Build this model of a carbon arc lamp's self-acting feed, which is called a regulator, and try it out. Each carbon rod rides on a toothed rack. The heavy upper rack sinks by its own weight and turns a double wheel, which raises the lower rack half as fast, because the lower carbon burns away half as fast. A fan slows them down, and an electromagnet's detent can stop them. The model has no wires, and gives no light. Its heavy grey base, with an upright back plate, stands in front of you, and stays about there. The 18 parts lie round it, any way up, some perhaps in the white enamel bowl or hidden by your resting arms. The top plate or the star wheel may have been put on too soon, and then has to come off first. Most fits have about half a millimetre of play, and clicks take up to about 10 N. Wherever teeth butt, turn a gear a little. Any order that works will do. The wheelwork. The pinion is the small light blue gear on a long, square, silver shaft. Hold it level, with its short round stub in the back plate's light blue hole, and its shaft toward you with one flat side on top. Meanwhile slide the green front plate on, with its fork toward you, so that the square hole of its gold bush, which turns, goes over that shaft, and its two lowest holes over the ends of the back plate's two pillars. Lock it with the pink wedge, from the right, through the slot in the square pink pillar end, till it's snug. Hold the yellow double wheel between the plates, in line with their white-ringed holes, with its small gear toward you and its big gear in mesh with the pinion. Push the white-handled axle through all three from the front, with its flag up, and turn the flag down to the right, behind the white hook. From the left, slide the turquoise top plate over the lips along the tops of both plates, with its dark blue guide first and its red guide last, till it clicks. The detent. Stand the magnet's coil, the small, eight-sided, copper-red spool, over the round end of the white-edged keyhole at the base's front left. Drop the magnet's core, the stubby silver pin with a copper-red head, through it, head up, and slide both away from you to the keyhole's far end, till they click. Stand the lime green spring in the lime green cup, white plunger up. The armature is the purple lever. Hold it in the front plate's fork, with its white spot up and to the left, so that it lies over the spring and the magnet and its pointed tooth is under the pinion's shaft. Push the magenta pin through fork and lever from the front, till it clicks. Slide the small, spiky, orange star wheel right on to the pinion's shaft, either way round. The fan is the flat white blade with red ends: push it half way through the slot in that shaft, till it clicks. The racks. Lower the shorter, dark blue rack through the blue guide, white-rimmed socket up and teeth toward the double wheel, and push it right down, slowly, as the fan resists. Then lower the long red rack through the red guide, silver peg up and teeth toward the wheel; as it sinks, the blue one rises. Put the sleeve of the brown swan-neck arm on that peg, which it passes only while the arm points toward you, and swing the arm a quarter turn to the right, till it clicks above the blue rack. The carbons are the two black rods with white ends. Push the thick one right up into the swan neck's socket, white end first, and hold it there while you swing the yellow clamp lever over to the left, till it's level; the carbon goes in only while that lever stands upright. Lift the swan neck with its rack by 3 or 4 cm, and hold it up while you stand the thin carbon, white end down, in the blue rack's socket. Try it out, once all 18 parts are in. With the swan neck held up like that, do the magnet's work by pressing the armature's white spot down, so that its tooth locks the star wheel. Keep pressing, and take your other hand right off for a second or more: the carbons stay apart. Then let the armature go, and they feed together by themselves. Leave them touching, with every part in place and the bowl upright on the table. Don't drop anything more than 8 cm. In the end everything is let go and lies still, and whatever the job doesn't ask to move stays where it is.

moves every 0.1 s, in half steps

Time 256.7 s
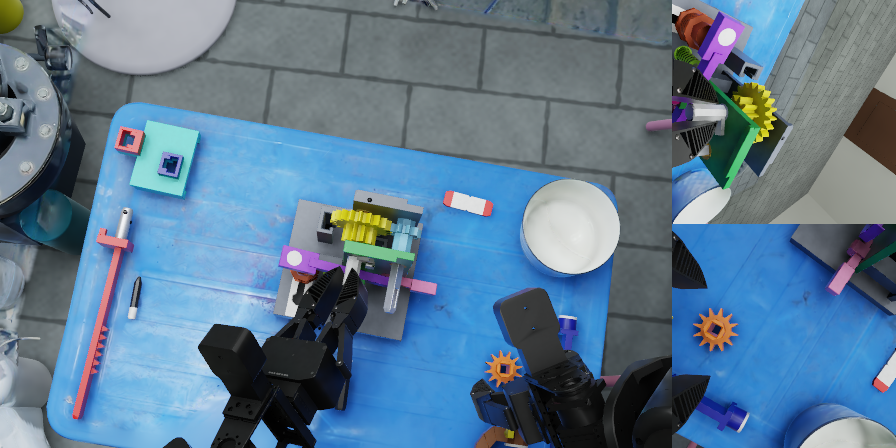C578 R550763262491597524592499539070e619651228 L504748289541539582583447484015e414686205

Re500500500 L498502500505500522490e495500529
Re500500500 Le493498529
Re500500500 Le493496529
L498502500504500520490
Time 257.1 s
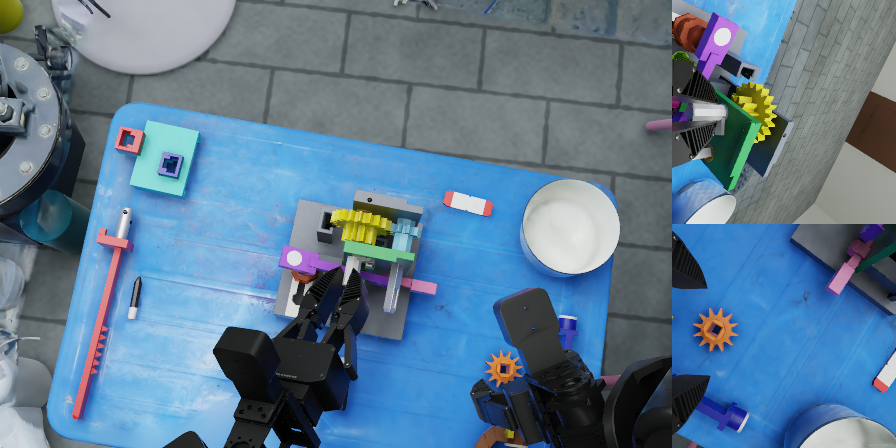C578 R550763262491597524592499539070e619651228 L504748289536541584589458482015e413686210

Re500500500 L498502500504500520490e498498530
Re500500500 L498500500499500506490e496496531
Re500500500 Le493496529
L498502500505500522490
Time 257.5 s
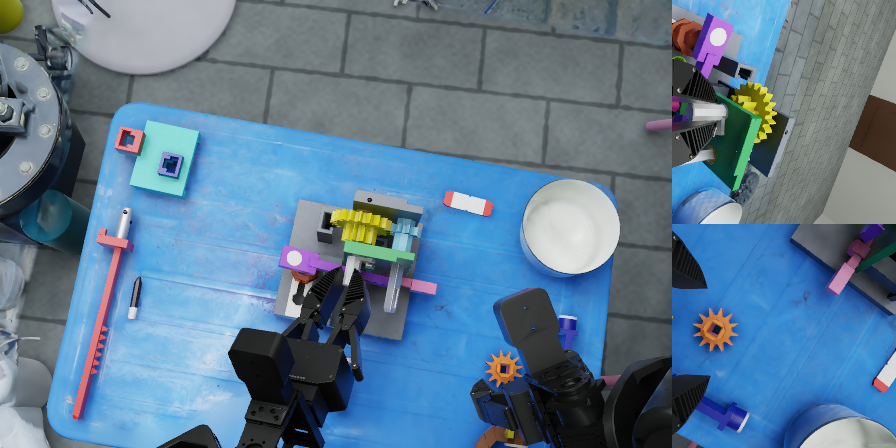C578 R550763262491597524592499539070e619651228 L504748289532543584593467482015e413685215

Re500500500 L498502500505500522490e504498532
Re500500500 Le498496530
Re500500500 Le495494529
Re500500500 Le497494529
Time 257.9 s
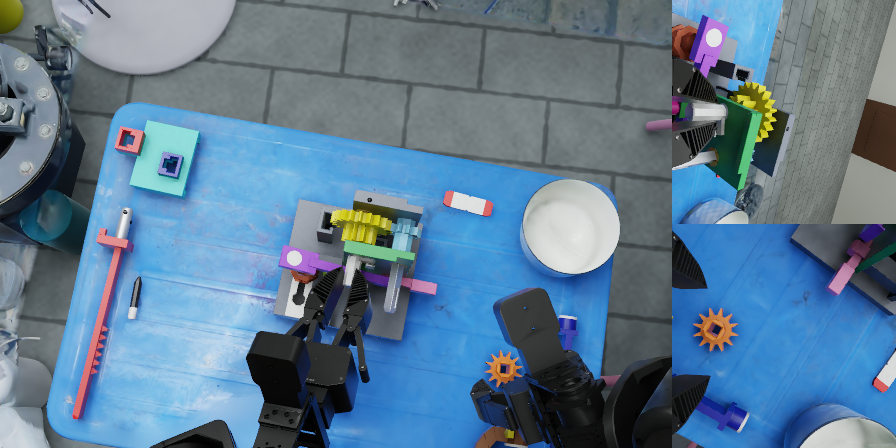C578 R550763262491597524592499539070e619651228 L504748289529544585594472482015e414685219

L498502500504502520490
Re500500500 L498502500504502520490e504496532
L498502500502500516490
Re500500500 L496502500501500510490e503496526
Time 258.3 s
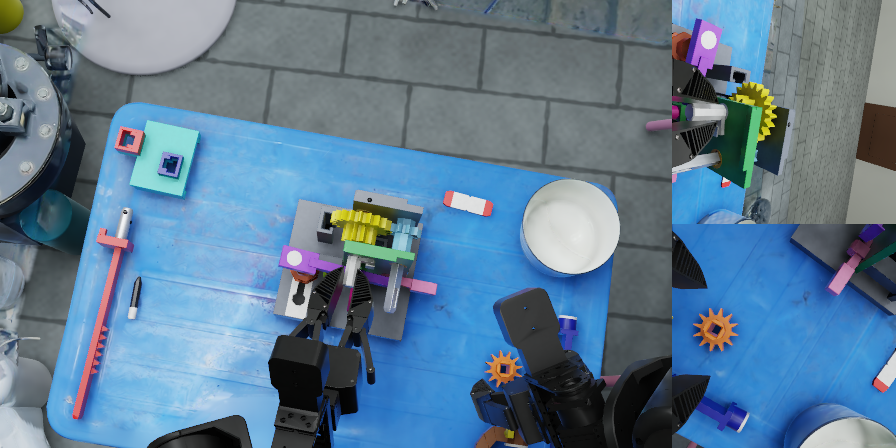C578 R550763262491597524592499539070e619651228 L504748289524545586597484481015e415685223

L498502500501500512490
L496502500501500510490
L496502500
L496502500
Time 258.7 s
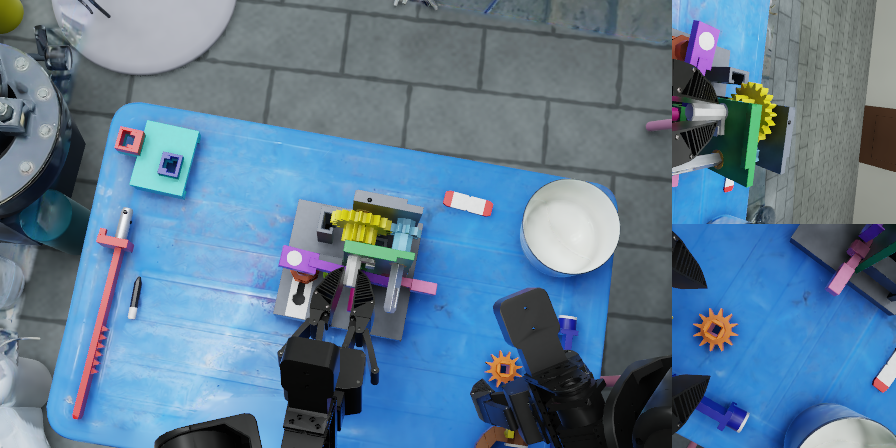C578 R550763262491597524592499539070e619651228 L505748289522546586598489481015e416685225

L496502500
L496502500
L496502500
L496502500
L496502500
R508500499497510506487 L496502500500502500514
R516498496494518515487 L496502500500502500514
R535498490484532522490 L495494495499506488511
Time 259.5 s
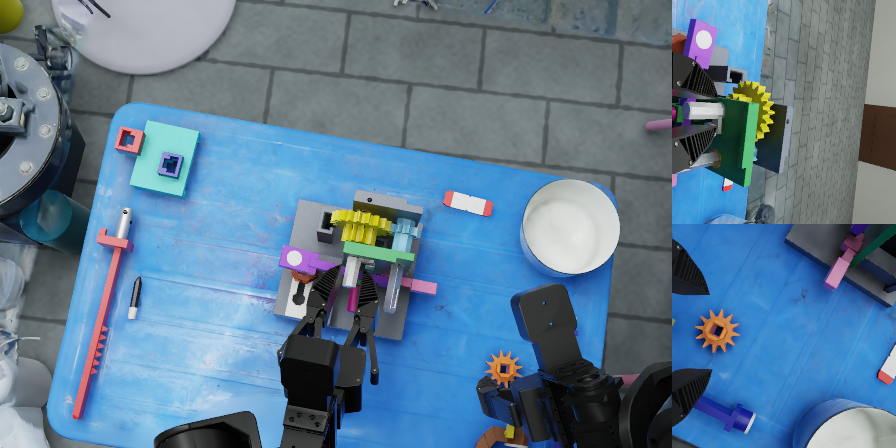C578 R551763261484597521595509530059e621648226 L505747289524545586597487480025e415684225

R545498487477544527500 L492486487495510476505
R553496492475548525500 L490476479492514465500
R553496490473546525500 L491468473491520455500
R548496494473546523500 L483468472489528459500
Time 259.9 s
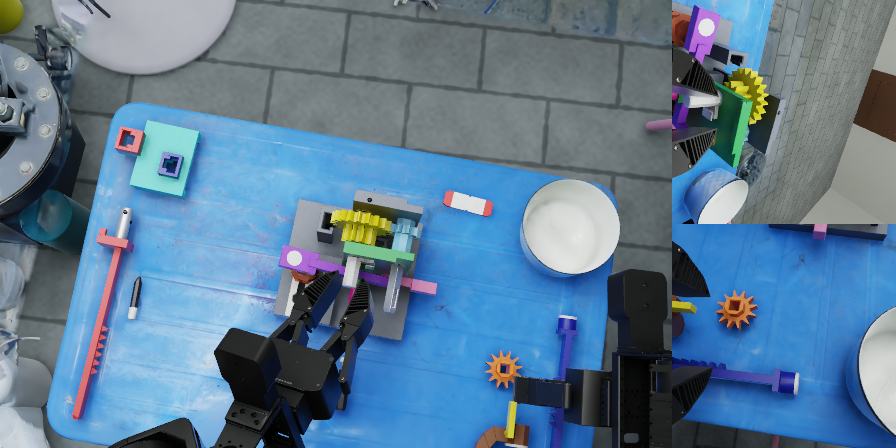C578 R559761258469595509594532492058e625641221 L504742285547540579586460469027e404679224

R548498494468546522500 L477468473486534465500
R536498500466544520500 L474478487494538499508
R533496510464544518500 L473492497503542530508
R517494524462542517500 L480494504506546534506
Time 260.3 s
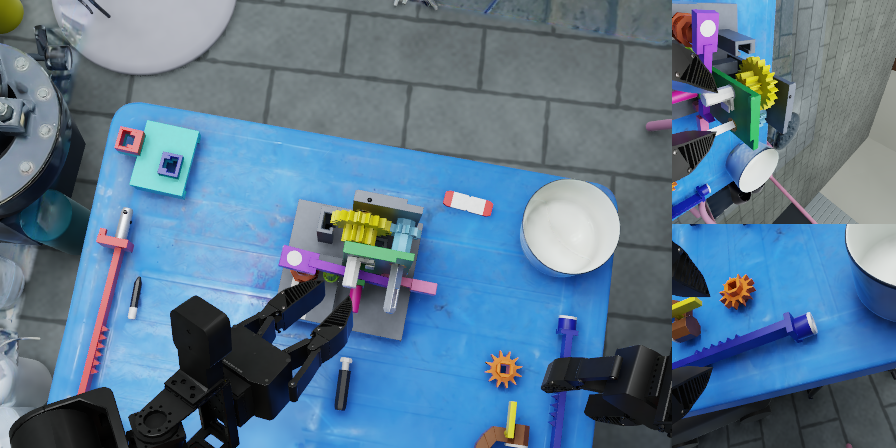C578 R564761256455589496579538452058e626640222 L500740282566546559575462446034e391667229

R507496529461542515500 L479492507508548531500
R496494537459540515500 L475494513509550529500e465442532
R498498534457538511500 L476494521511550525500e475450531
R493496541455536509500 L476494537512550521500
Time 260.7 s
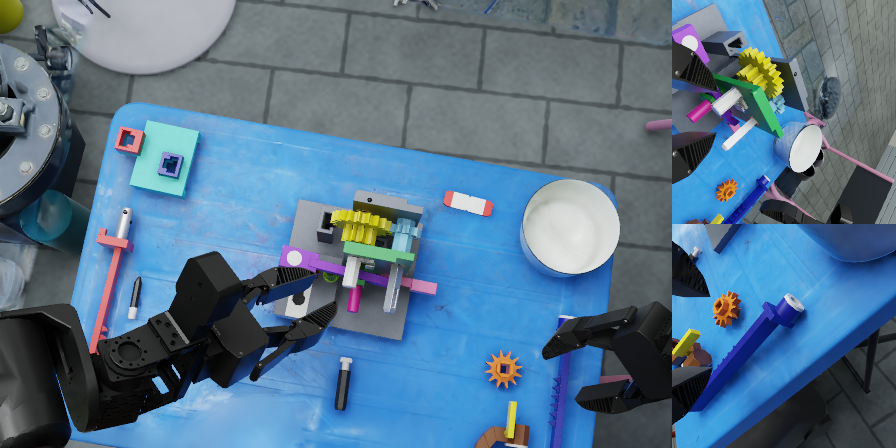C578 R562759262442580483557524421058e621647227 L497740283574557535554479419035e385656237

R492496537453536508500 L477494545512552519500
R483512528458530505500e446606452 L471500560514552516500
R469524514460530505500e419630429 L476500567514554513500
R464530502474524505500e429600444 L475502575515554506500
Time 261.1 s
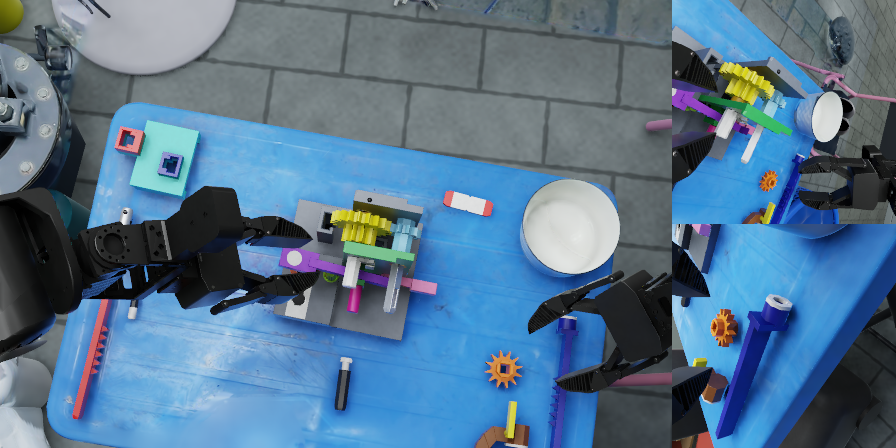C578 R557761266437573472544503410058e611663223 L493739293578562508517491402035e388651248

R471532495486518504500e447564462 L475502577514554502500
R489520495496508500500 L480510569512548501500
R500504504 L489514564512544499500
R504500504 L504522536508524499500
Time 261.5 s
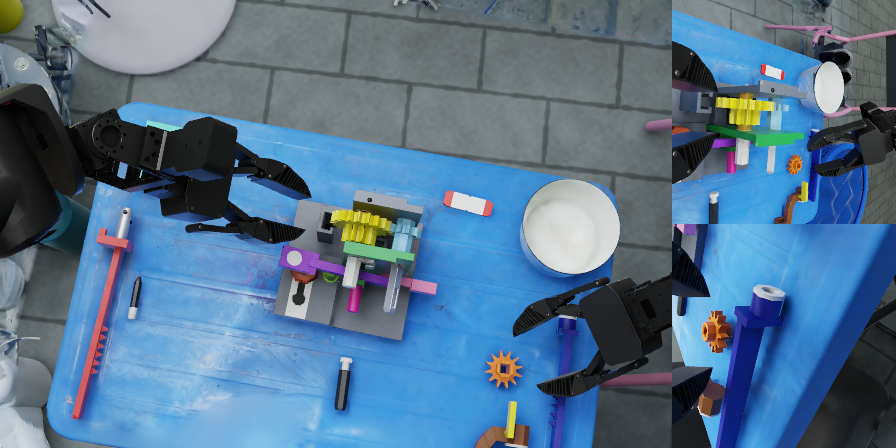C578 R554765265435571472539500408058e605671219 L492741305577562486483499402035e400654258

Re486514487 L516526516504506502500e535526510
Re486514487 L512518497e516518498
L505506495
R504500502 L496500500
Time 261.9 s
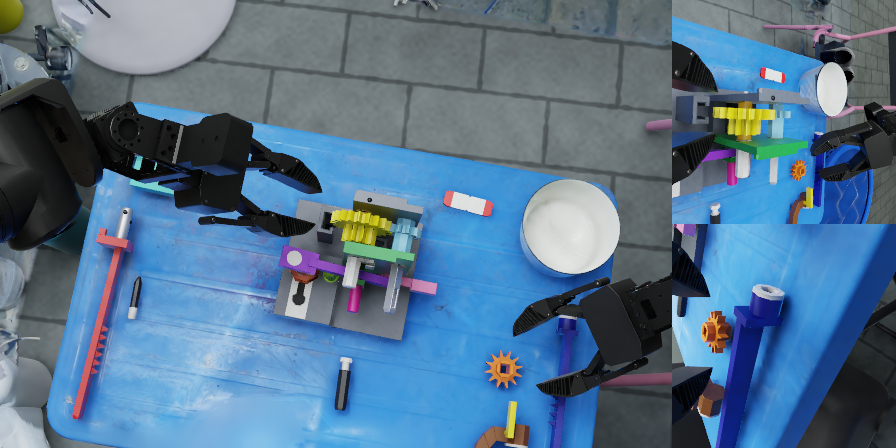C578 R554765266435571473538500408058e604672218 L494743306577562485481500402035e404657259

L496500498
L496500498
L496500498
hold
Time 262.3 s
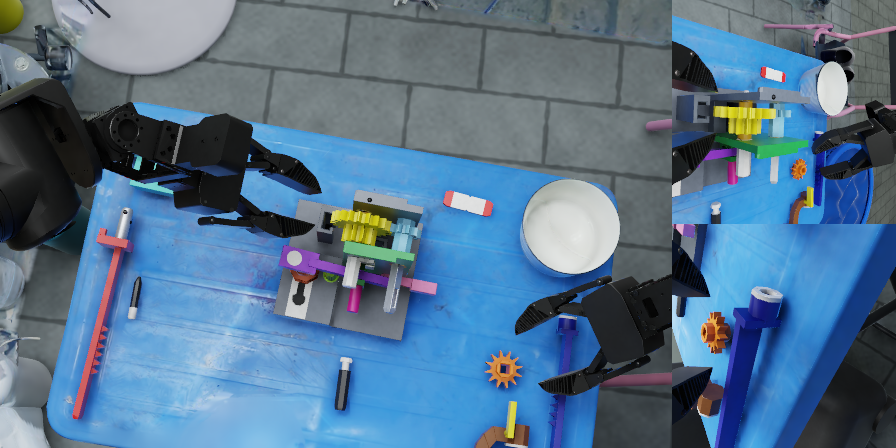C578 R555765266435571473538500408058e604672218 L494743306577563485481500402035e404657259

hold
hold
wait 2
L510510499
L520516496500500498500
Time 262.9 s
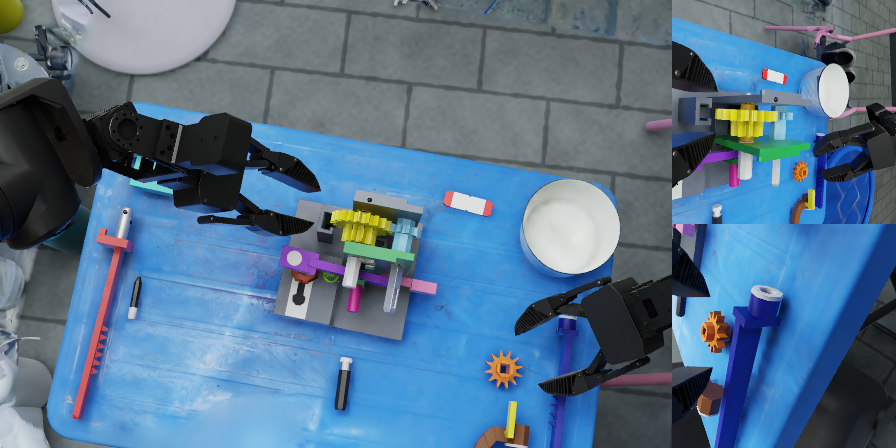C578 R554765266435571473538500408058e604672217 L495744307577562486481500402035e404657260

L523518491
L515516492
L513512494
L513510494
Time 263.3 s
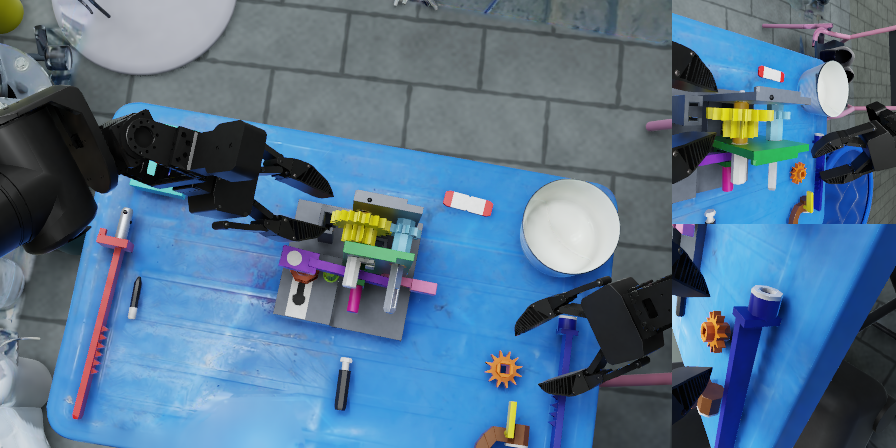C578 R554765266435571473538500408058e604672217 L498747306577562485481500402035e407659260

L513510494
L513512494
L513510494
L509506495500502500465
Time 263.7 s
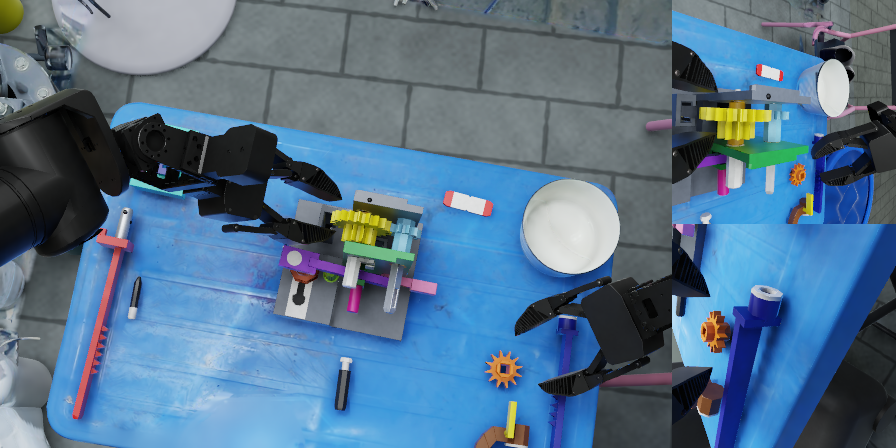C578 R554765266435571473538500408058e604672217 L500748305577562485481500402030e409661260

L505504495502502500465
L504504496500500500476
L504502498500500498490
L504502498500500500490
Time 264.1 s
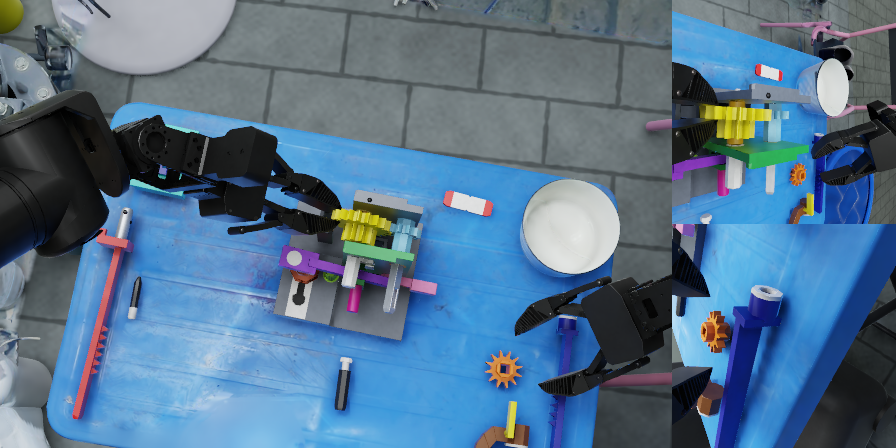C578 R554765266435571473538500408058e604672217 L500749305577562485481501402011e410661260

L504502496500500500490
L504502498
L504502498
L504502498
L504502498
L504500498501500510490
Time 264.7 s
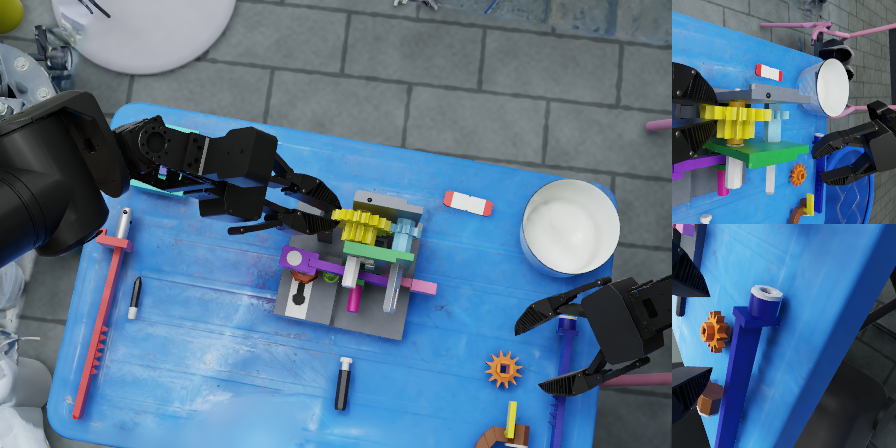C578 R554765266435571473538500408058e604672217 L500749305577563485481501402011e409660261

L504498498504500520490
L504492498507502529490
L506490497508500535490
L506490497508502537490
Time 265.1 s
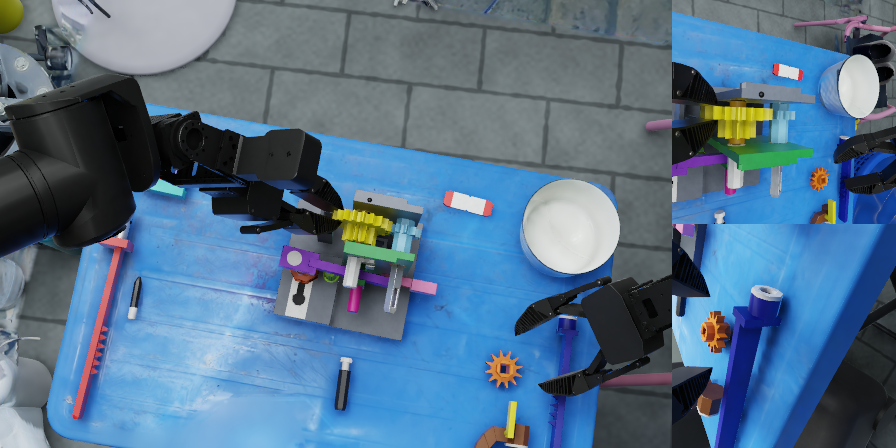C578 R554765266435571473538500408058e604672217 L500747305561578488481500402011e407653264

L508490497508502537490
L508492497507502527490
L506494497506502517490
L506498497503502508490
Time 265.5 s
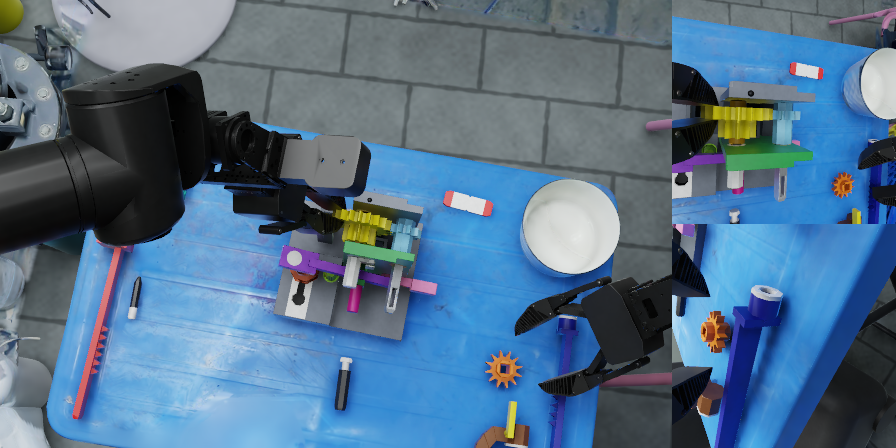C578 R554765266435571473538500408058e604672217 L500746305546588491481501402011e410649269

L506500497
L504500498
L504500498
L504502498
L504502498
L504500498
L504500498
L504498498503500508490
L504496498504500516490
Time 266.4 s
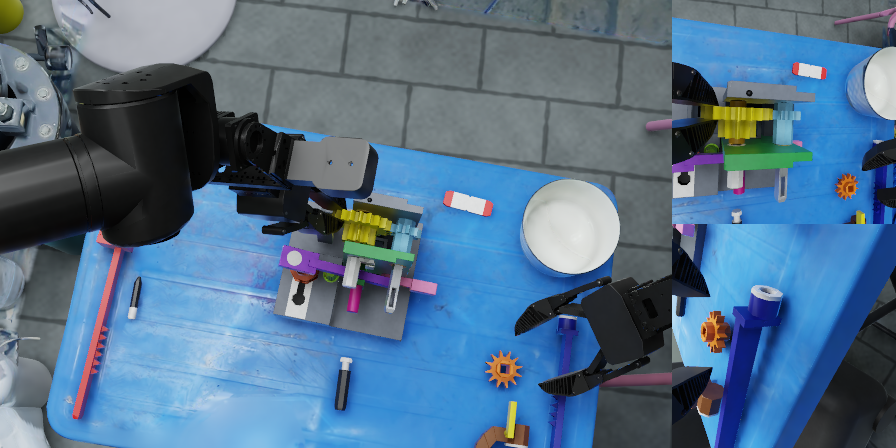C578 R554765266435571473538500408058e604672217 L500746305542590493481501402011e411648270

L504496498504502516490
L504498500504502514490
L502498500501502508490
hold
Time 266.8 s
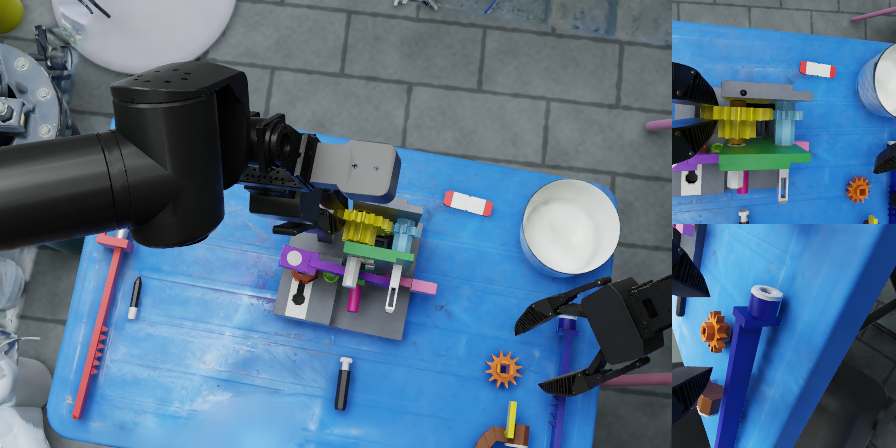C578 R554765266435571473538500408058e603672217 L500745305535594494480501402011e415646273

hold
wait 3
R489510495
R481518490
R483514490
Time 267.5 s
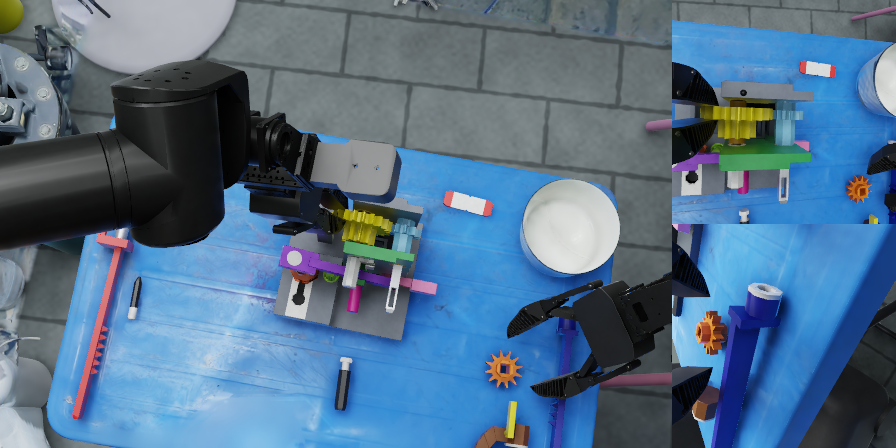C578 R552767265435571473539500408058e602673217 L500745305535594494480501402011e415646273

R487514491e477518493
R487514493e475520493
R483512496
R494510499500500502500
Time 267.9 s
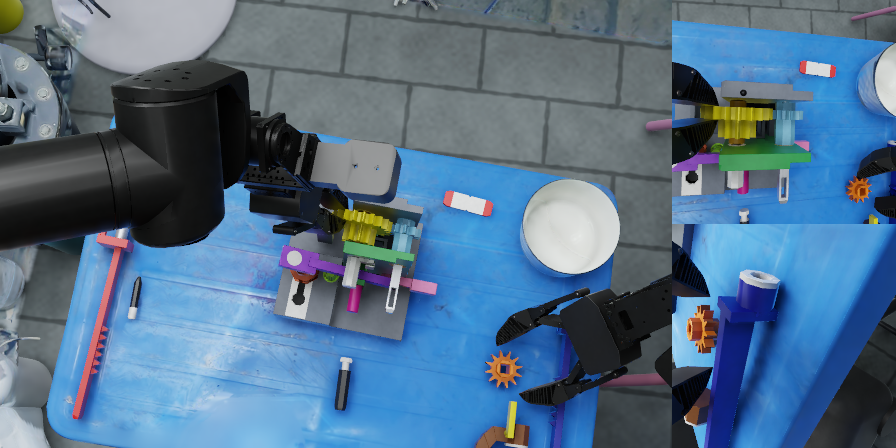C578 R550769263435571472539500408058e599676216 L500745305535594494480501402011e415646273

R492508499
R490508499
R490510499
R494508499e483512496
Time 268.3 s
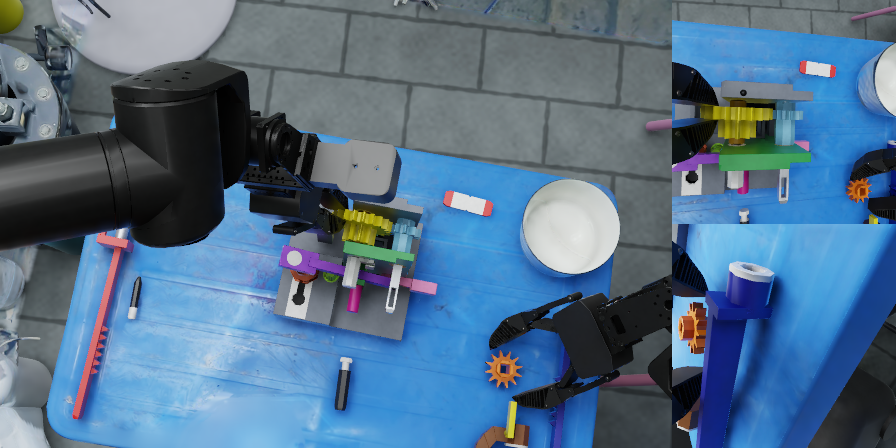C578 R548771262435571472539500408058e597677216 L500745305535594494480501402011e415646273

R496502502500500500460e487510495
R496498502500502500460
R502500502500502500460
R502502500500500500460
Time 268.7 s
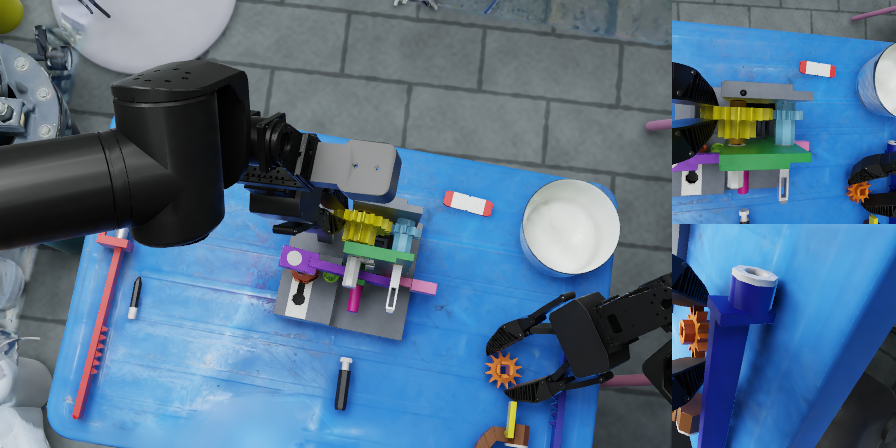C578 R547771263434570473539500408042e596678216 L500745305535594494480501402011e415646273

R504502500500500500460
R504502500500500498460
hold
hold
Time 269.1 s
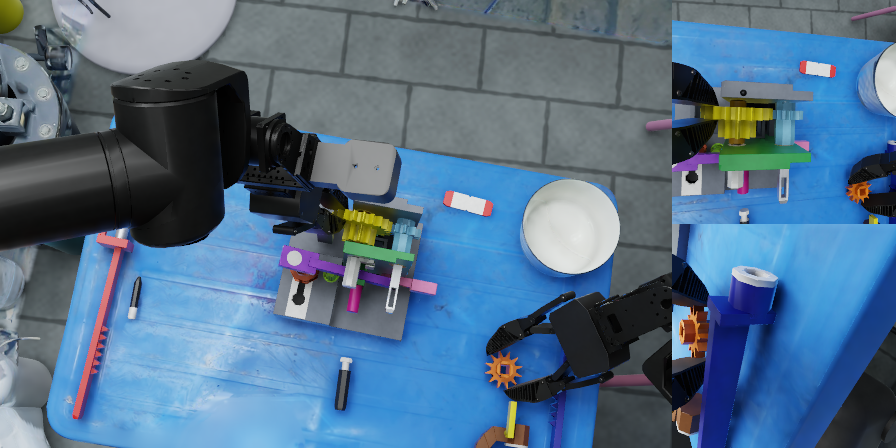C578 R547771263435570472539500408042e596678215 L500745305535594494480501402011e415646273

hold
hold
R502476500 L500500498500500500514
R502450500 L500500498500500500514
R501444508531502504490 L496490500500500500511
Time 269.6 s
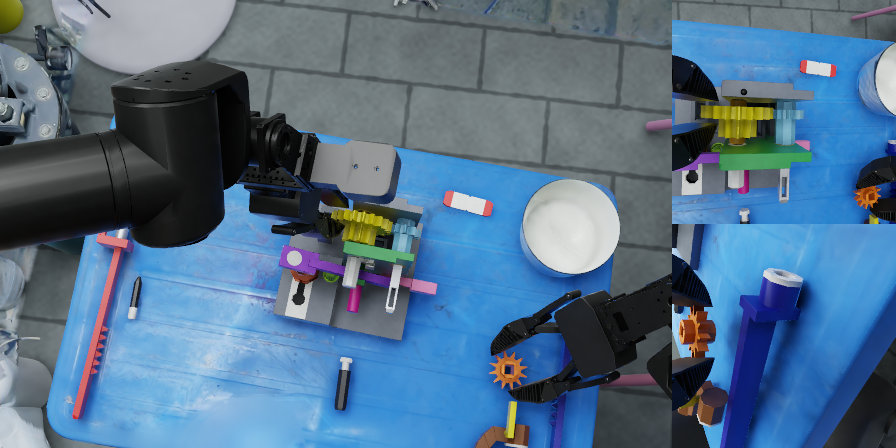C578 R548765263435572476538504408042e599676210 L500745305534594493480501402021e415646273

R501452510559504505490 L494476501502500500505
R506466497567502502490 L486460504
R498470500571502502490e514470398 L485448506
R480472500572504498490e489482391 L485456508
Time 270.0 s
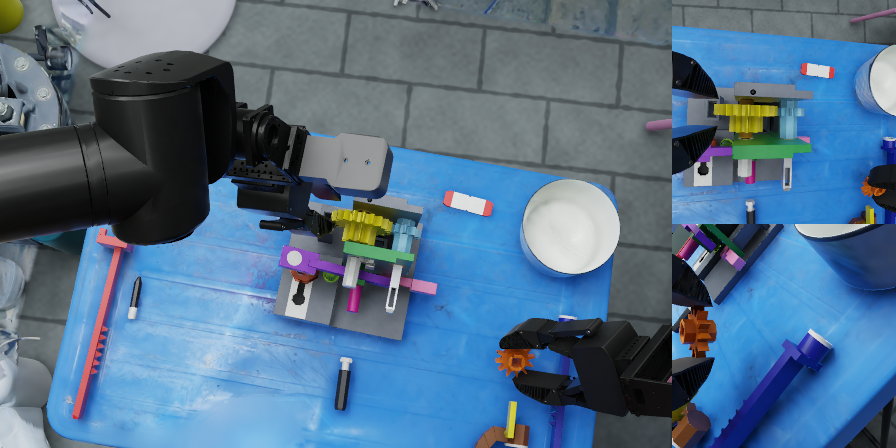C578 R549760266434574511536544418042e606669194 L498739305534594494479501402024e411643273

R462472502572506496490 L491466505
R432468504572506494490 L494482501
R414470506571508490490 L498492502
R386468503569508488490
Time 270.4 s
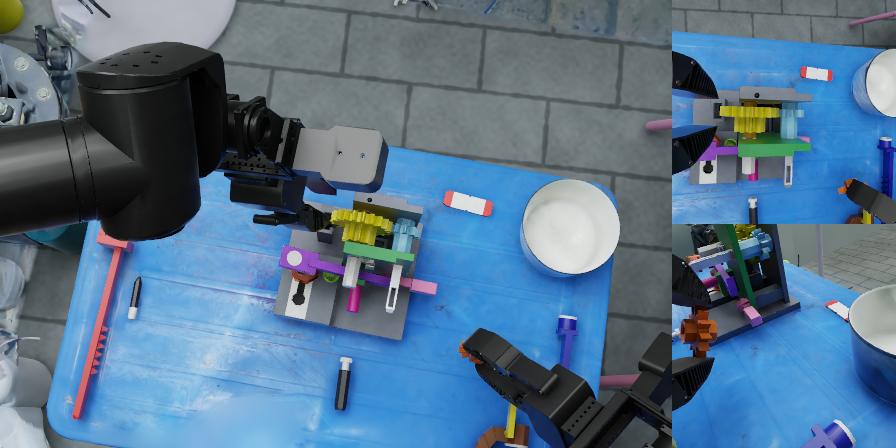C578 R535755269443559557540581457042e592669170 L497735305534594494479502402024e410640273

R369470501567510486490
R373472503557510487490
R390482503547510487490
R440492519527506493490
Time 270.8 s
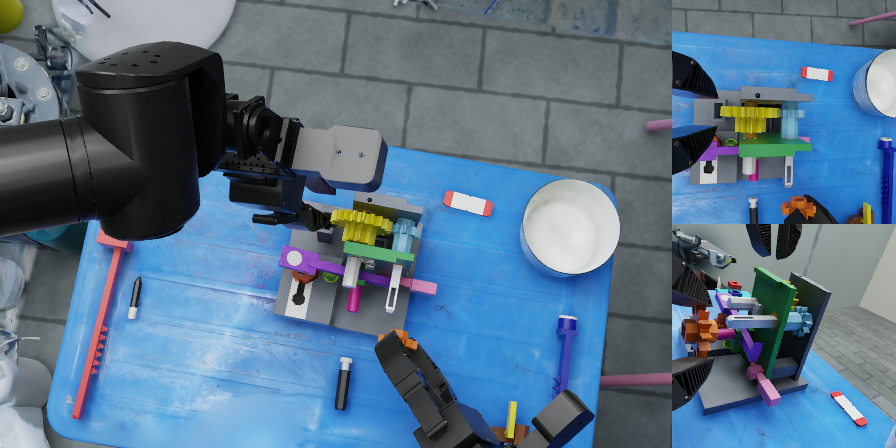C578 R513750271453537580548587488042e571673161 L497735306534594494480502402024e409640273

R473500531508502501490
R501498530e517516526
R499498512e518508516
R496502498
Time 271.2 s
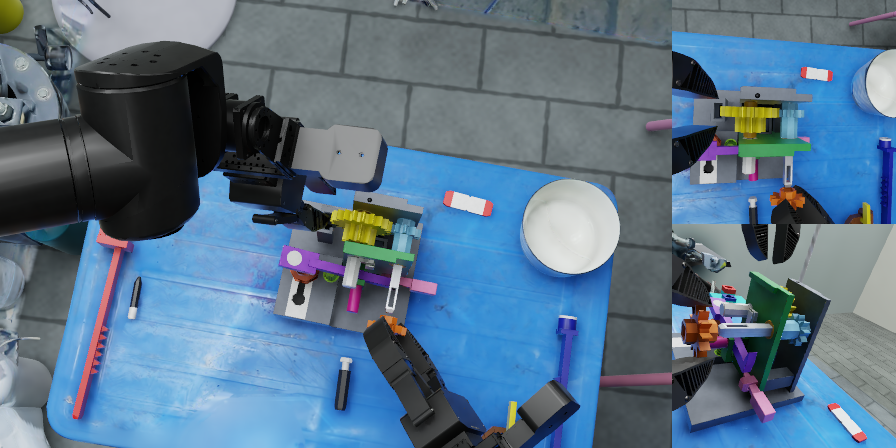C578 R512750275454535582549587490042e571675165 L497735306535594494480501402024e409640273

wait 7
R502500502
R503500506
R503500508e526504517
R505500509e531506521
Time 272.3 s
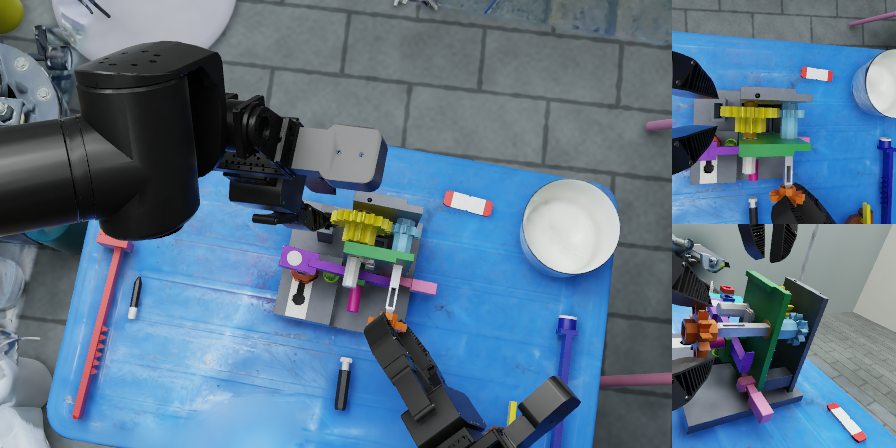C578 R513750276454535582548587489042e573676166 L497735306535594494480501402024e409640273

R501498508
R499498510
R502498514
R504500516
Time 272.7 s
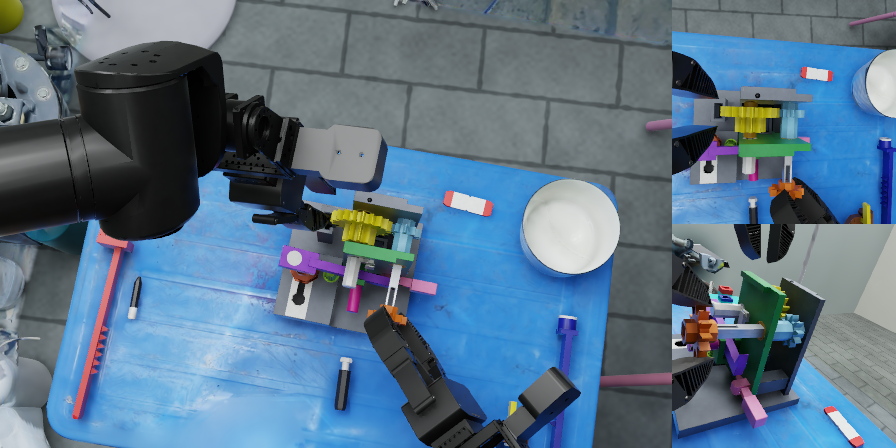C578 R513749278454535581548587490042e575677169 L497735306535594494480501402024e409640273

R506500515e516506518
R506500515e518506520
R502500516
R502500514
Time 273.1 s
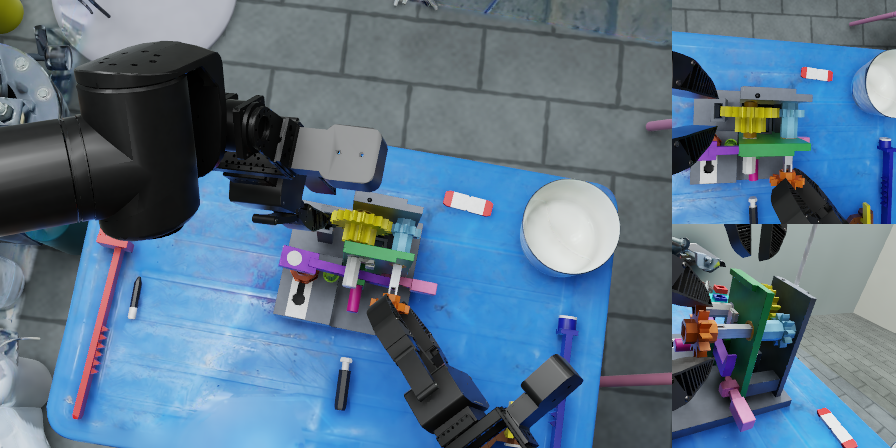C578 R513749281454535581548587490042e577678172 L497735306535594494480501402024e409640273

R503500510
R503500510
R506500513
R506500515
